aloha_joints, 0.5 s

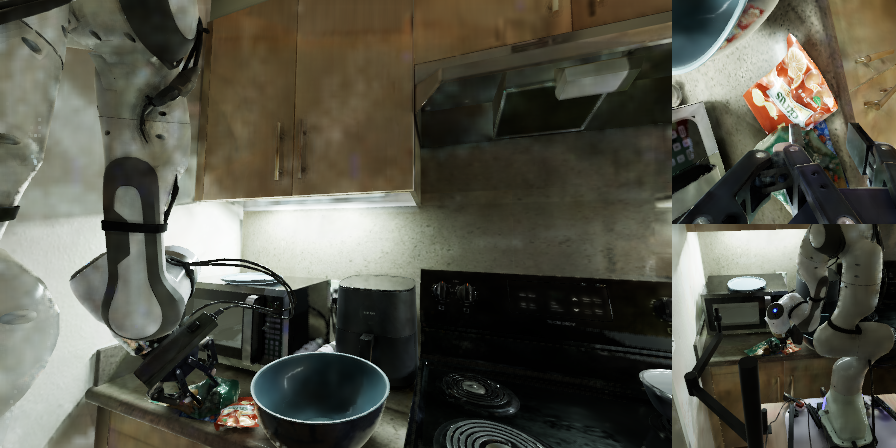R joints -3 4 30 -153 -100 153 49, 412 171 103, 56 -18 -81, -77 24 -59, 39. Camera -44 -309 423, 92 37 7, 37 -93 2
[-0.059, 0.067, 0.527, -2.674, -1.746, 2.668, 0.857, 0.44]

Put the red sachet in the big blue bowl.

[-0.069, 0.083, 0.517, -2.685, -1.814, 2.709, 0.878, 0.43]
